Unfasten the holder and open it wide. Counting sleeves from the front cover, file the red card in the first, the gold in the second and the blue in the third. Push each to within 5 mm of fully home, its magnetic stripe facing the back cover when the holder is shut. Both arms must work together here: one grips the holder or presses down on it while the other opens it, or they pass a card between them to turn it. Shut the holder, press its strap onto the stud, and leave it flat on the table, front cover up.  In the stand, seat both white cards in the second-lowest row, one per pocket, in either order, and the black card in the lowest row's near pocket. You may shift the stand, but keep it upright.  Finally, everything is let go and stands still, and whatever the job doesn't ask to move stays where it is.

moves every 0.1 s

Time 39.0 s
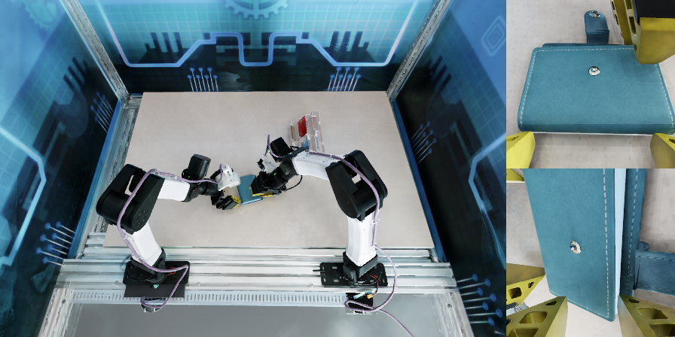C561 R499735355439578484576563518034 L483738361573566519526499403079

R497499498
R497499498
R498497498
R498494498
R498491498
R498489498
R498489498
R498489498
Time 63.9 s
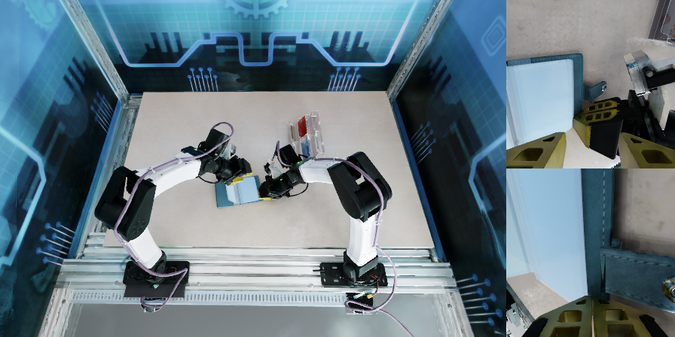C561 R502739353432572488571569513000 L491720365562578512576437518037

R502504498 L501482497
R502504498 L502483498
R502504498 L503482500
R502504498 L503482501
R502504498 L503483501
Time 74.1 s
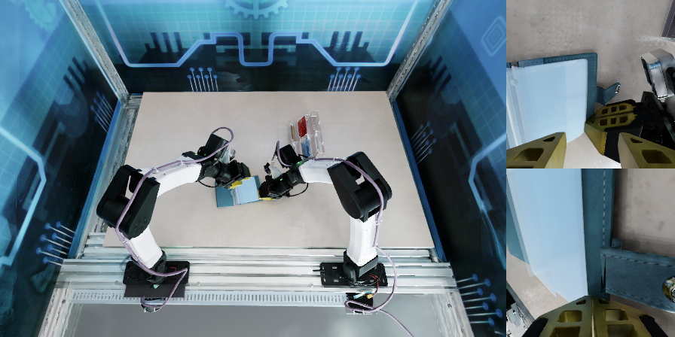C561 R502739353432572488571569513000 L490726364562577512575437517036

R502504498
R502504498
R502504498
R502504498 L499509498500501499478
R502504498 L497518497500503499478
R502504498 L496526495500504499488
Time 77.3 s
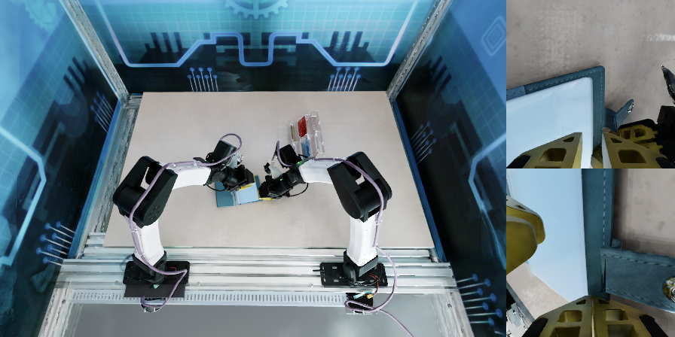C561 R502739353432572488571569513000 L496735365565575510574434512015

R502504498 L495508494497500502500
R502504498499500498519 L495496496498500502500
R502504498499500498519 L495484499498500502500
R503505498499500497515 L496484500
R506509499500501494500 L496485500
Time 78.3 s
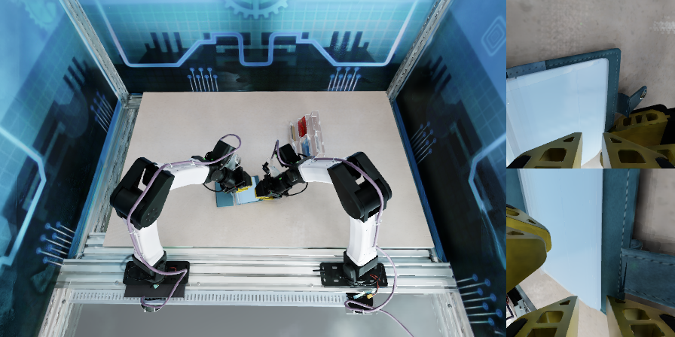C561 R500737353431571486570570513019 L493735362561579506578439511015

R525462505500501495500 L484470505523515496500
R527459507502501497500 L488470508523514495500
R529452516507501494500 L490469508524515494500
R530450521511502489500 L492468510526516493500
R528453520511501488500 L495467512525515492500
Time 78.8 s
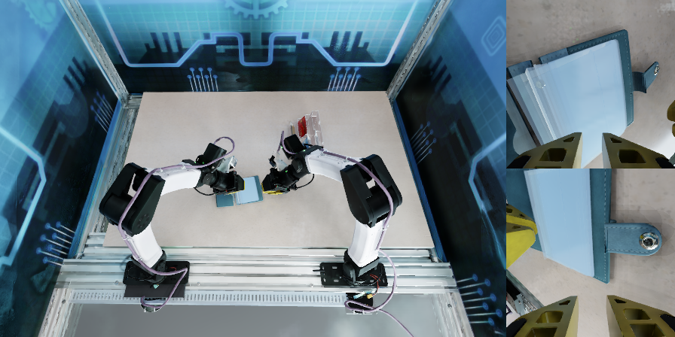C561 R508728356438578488577563513019 L486734360561579508580440491015

R530456525512502486500 L496465512527517491500
R532460529511503484500 L497464512528518490500
R530465528510503484500 L497464511526517490500
R530467532511503483500 L497464511527517490500
R530472534511504481500 L497464511528518490500
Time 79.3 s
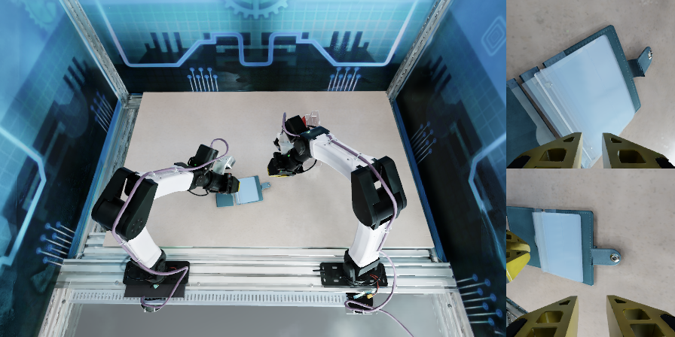C561 R514717367453588501587547518019 L483732360564576511575442468015

R529478532509504483500 L497465510527517490500
R530483536508504481500 L497464509528518490500
R532486537508504480500 L497464509529519490500
R530486535508504481500 L497465509527517491500
R530485537509504481500 L497465509528518491500
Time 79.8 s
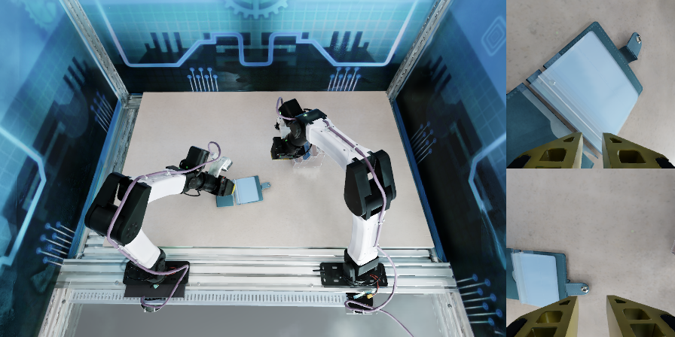C561 R518713380470595512594527519019 L479731359568572513566448446015

R532485539509505480500 L496465508529518491500
R530486536509504481500 L496466508527517491500
R532487538509505480500 L495466507528518491500
R534487539509505479500 L495466507529519491500
R532487537509505481500 L496467505527517491500
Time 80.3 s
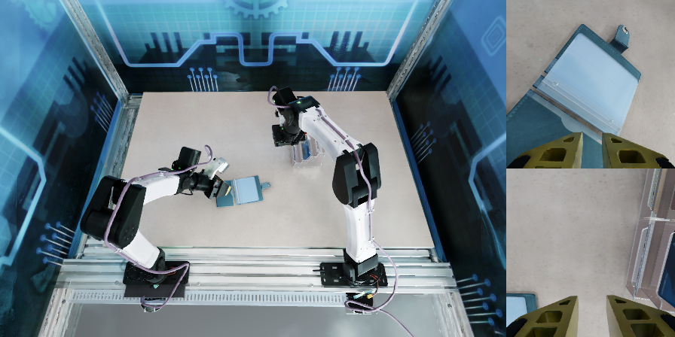C561 R523712395490597523598506516019 L476729359572568514554457428015

R534489537509505480500 L496467505528518491500
R537490538509505479500 L495467504529519491500
R536489536509505480500 L495468505528518491500
R539492537509505480500 L494469503528518491500
R540493534509505480500 L495470501527518491500
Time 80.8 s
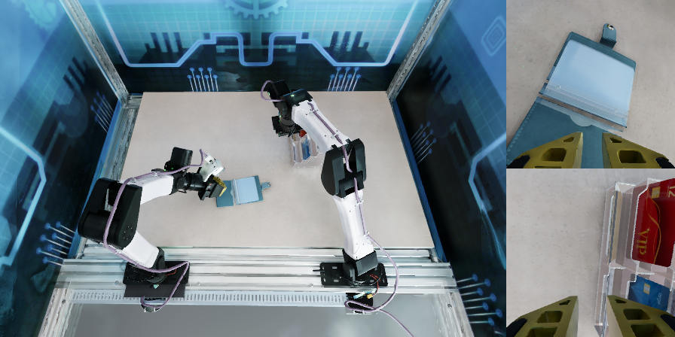C561 R528714409510594533598485512019 L473727359576563514540471413015

R539493534509505480500 L494471500526517492500
R534491524507504484500 L497472500521514492500
R532491519506504486500 L498473499519512493500
R531490516506503488500 L498474498517511493500
R531489517507504489500 L497474499516510493500
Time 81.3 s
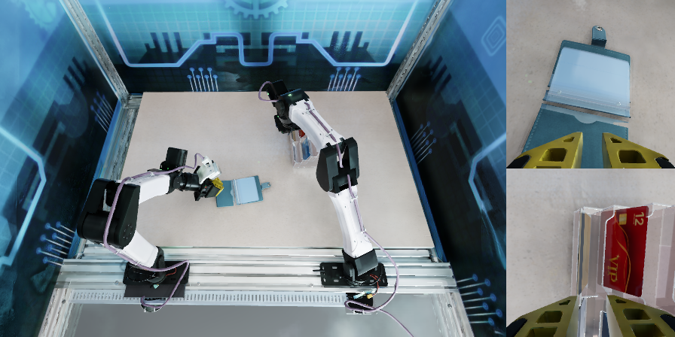C561 R534717415525590537595470509019 L471725359579559513528484405015

R529490518507504490500 L496475499515509493500
R527491518507503491500 L497475499514508493500
R524493516507503491500 L498475500513508493500
R523493516506503492500 L499475500513507493500
R523494515506503492500 L498475500513507493500
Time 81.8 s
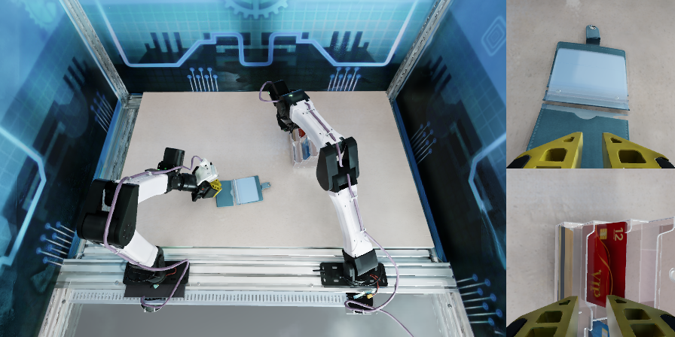C561 R537717419531586541593464507019 L470725358580558512522490403015

R524497513505503492500 L498475501513506493500
R523495512504503493500 L498475501511505493500
R521493509504503494500 L500476501510505493500
R519493507503503495500 L500476501509504493500
R518492507503503496500 L500476502508503493500
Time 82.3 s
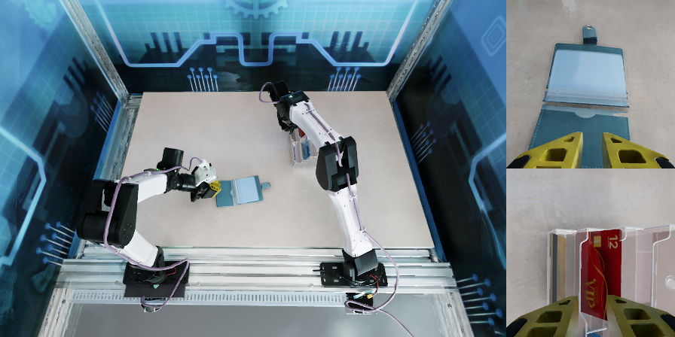C561 R539718420533584543592461506019 L469724358581557512519493402015

R518492506502503496500 L500476503508503493500
R518492506502503496500 L501478502507503494500
R516493505502502497500 L502484501505502495500
R510494504502501498500 L502491501503501497500
R503495502 L501495502
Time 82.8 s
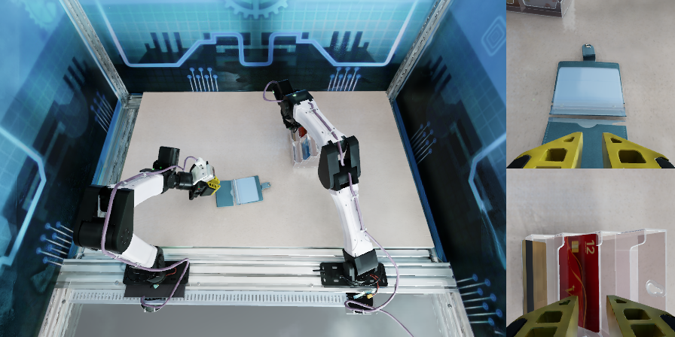C561 R544717422537582543590457503019 L469719358585552513516498401015

R499495500 L500498502
R497496500 L500499503
R497496499 L500499503
R498497499 L500499503
R498497499 L500499503
R499497499 L500499503
R499496499 L500499503
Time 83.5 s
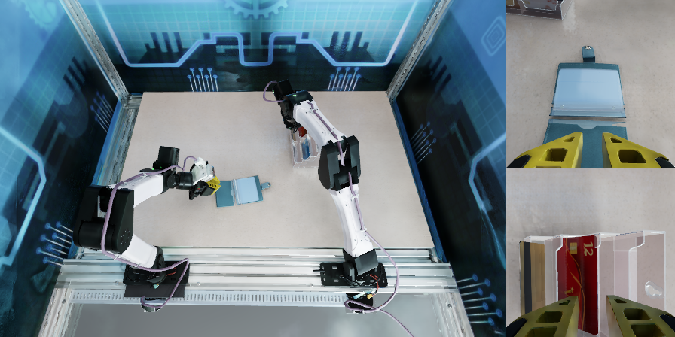C561 R544718422538582543590457503019 L469719358585551513516498401015

R500496499 L500500502
R500496500
R499495500
R499494500
R499494500
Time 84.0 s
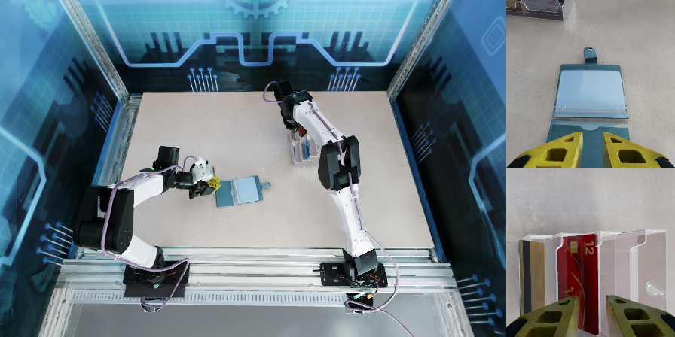C561 R544718422538582542590457503019 L470718358585551514516499401015

R500495500
R500495500
R499495500
R499496500
hold
